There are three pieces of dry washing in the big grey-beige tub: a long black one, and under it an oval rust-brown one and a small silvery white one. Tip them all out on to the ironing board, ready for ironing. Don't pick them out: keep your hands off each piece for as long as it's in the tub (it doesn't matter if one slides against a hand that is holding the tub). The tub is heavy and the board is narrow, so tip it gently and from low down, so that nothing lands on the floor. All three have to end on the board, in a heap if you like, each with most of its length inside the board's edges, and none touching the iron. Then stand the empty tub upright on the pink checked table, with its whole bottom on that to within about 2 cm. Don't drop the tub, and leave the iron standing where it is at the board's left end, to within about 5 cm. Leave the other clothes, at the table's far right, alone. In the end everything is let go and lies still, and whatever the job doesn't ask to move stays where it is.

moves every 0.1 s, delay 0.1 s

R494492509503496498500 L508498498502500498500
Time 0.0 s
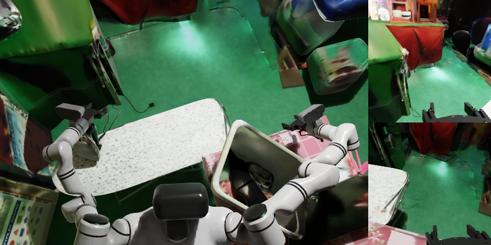C569 R619805370472582551585496553065e604724295 L410782380518561577598498479065e414761275

R488484519505492497500 L516496497503499497500
R490473514502497498500 L519497495503500496500
R496465504498503499500 L518498495503501496500
R503465495496505497500e518496474 L517498495504501496500
R502469490494505498500 L519498495504502496500
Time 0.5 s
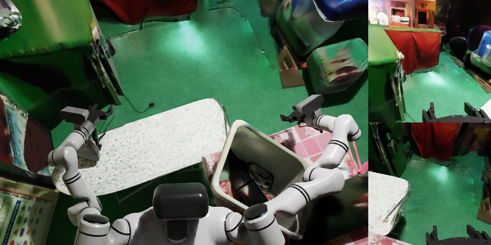C569 R614792376472581551584494554065e607724291 L418780378521555581597494478065e418764272

R499466493495505499500 L520499495503502495500e501506484
R498465493495505498500 L520499495504502495500e499505483
R496466491495506498500 L517499493504502496500
R494465491495506498500 L518500493504502495500
R494466490494506499500 L521500493504502494500
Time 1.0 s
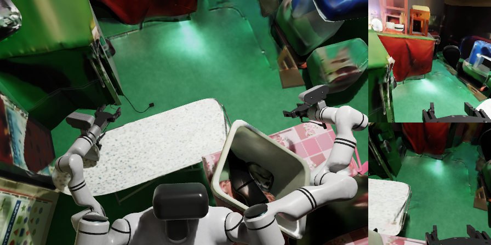C569 R612775372478586546589498545065e611716286 L427779376528547584596489474065e421767265

R491467489494507499500 L520501492504501494500e503505479
R487467489495507499500 L521502492504501494500e500504476
R487468487495506498500 L517503491504500494500
R485470486494506499500 L517503491504499494500
R482471485494506499500 L519504491504499493500e510503477
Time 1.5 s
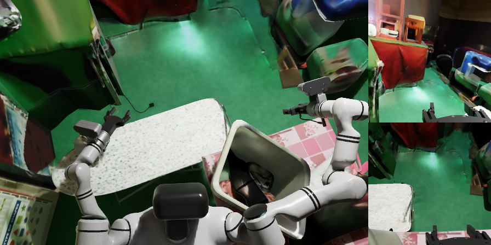C569 R607761366485590540594501533065e612707286 L437779373533538586594483471065e425770257

R481471485495506499500 L518504491504499493500e506502476
R480473484495506499500 L514506490504498494500
R479476482494507499500 L515506490504496493500
R478477481494507499500 L516507489504496492500
R477478481494506499500 L514508489504495492500e504497472
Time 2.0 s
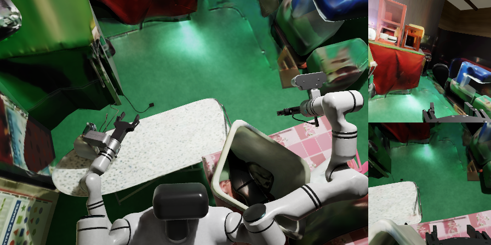C569 R596746357491595531598504518065e610696288 L447781368535526590592474472065e434771245

R476480480494506499500 L510511489503494492500
R476481480495506499500 L508512489503494494500
R475483479495506499500 L509511490503492493500e503495479
R474485479494507500500e491478501 L509512489503492493500
R474486479494506500500e490475499 L506514489503492493500
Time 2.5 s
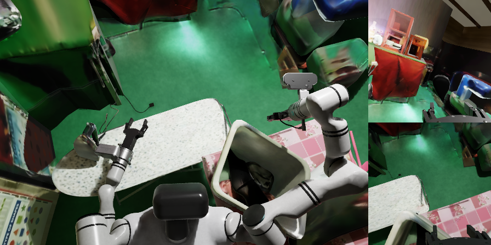C569 R584738345495598521600504503065e606689291 L455785363528514595592467478065e437769233

R474485479495507500500 L505513490503491491500
R473488478495507499500 L506514489502491490500
R473490478494506499500 L506517488502490490500
R472492477494505500500e487482502 L505519487502489490500
R471494477494506500500e488480500 L503521487503488490500
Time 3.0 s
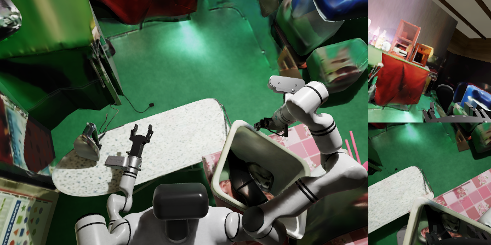C569 R571732333498599510599503488065e600681293 L459789359519505598591462484065e439768229

R471492478495507500500 L500523487503487490500
R471495478494507500500 L498522488502488491500
R472498476493507500500 L499517491502491493500
R474499478493506500500e487486501 L503509493504494496500
R483499486496502500500e491485496 L503505496503497497500
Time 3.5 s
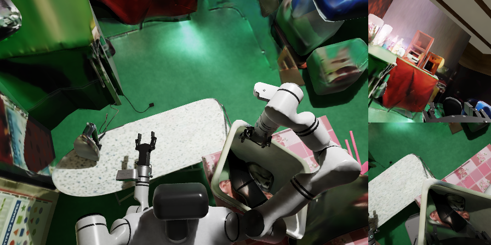C569 R558731321499600498596500472065e594675295 L461798353503498600588452496065e437769233

R485498490498503500500 L502502498502498498500
R486500488497505500500 L502503498
R486501488496503500500 L503504497501499499500
R488501491497503500500e493491498 L502503497502499499500
R490501492497502500500e494490496 L502502499
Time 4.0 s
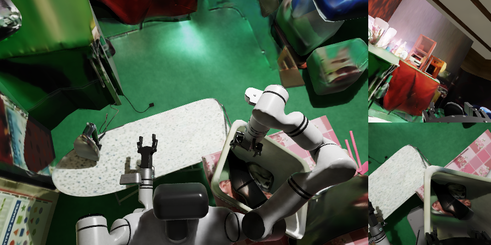C569 R551731315499600492594498466065e591671295 L462801351499495600587450498065e436770239

R492499495499502500500 L501502500501499499500
R494500496 L501502499
R495501496499501500500 L502501499
R495500496 L502501499
R495500496498501500500 L501501499501500499500
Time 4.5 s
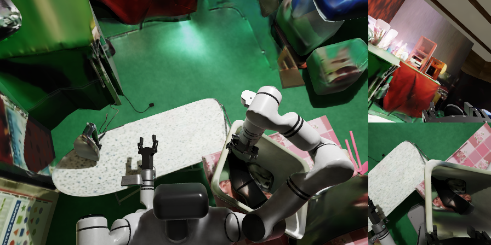C569 R548731312499599490593497463065e589668294 L462802351498494600586449498065e435771243

R495501496498502500500e496493496 L501501499
R496501496e497492494
R497498499
hold
hold
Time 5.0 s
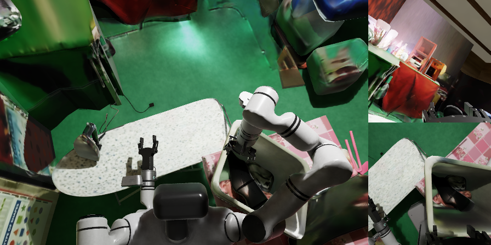C569 R546731311499599488592496461065e588667294 L462802351498493600586449498065e435771245

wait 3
R491512499504499499500
R483524498508499497500
R484522498508498497500
R486522499508497498500
R487525500509498497500
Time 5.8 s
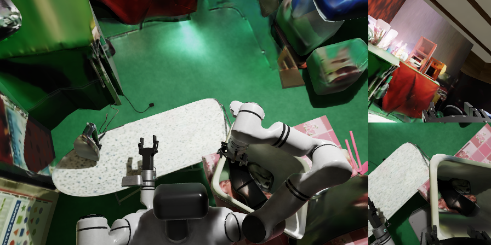C569 R541739310502600497592497461065e587666293 L462802351498493600586449498065e435771245

R488524499509498497500
R493514500505498498500
R497511500503498499500
R498513501504499499500
R498514500503499499500
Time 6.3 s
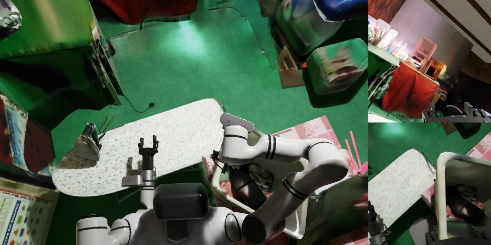C569 R537748310505600508593498463065e584665295 L462802351498493600586449498065e435771245

R497511500503499499500
R498509500
R498507500502499499500
R499506500
R499506500502499499500
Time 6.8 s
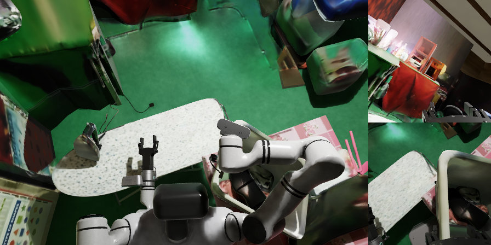C569 R536753309506599512593499463065e583666296 L462802351498493600586449498065e435771245

R499506501
R499506500
R499504500
R500502500
hold
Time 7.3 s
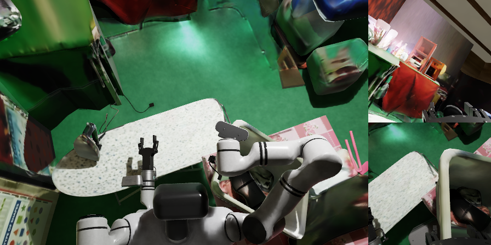C569 R536755310507599514593499464065e582666297 L462802351498493600586449498065e435771245

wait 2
R500513501
R501524502
R501522501
R501518501
R501518501
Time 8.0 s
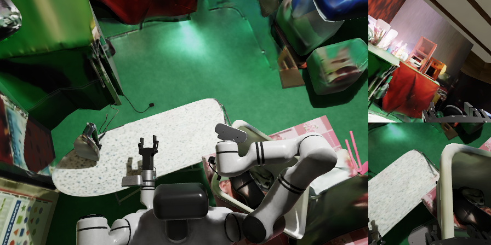C569 R536762311507599514593499464065e581668300 L462802351498493600586449498065e435771245

R501517500
R500514500
R500509500
R501508501501500500491
R501509501501500500491
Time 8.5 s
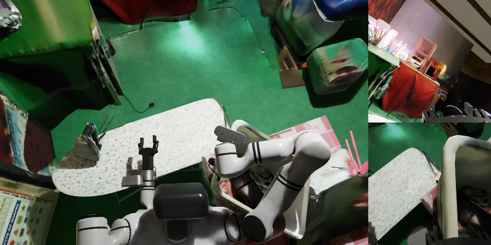C569 R536769311507599515593499464063e580671303 L462802351498493600586449498065e435771245

R501510500500499500494
R500508500
R500506500
R500504500500500500483
R500505500500500500483
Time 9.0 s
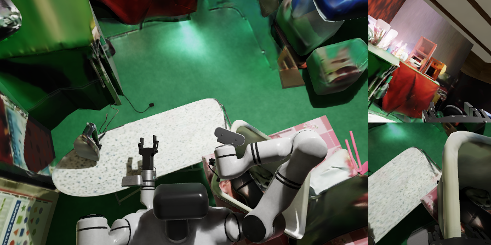C569 R536773312507599515593499464053e580673304 L462802351498493600586449498065e435771245

R500506500500500500460
R500504499499500500460
R500501499499500500471
R499500500500500500491
R498500501500500500493
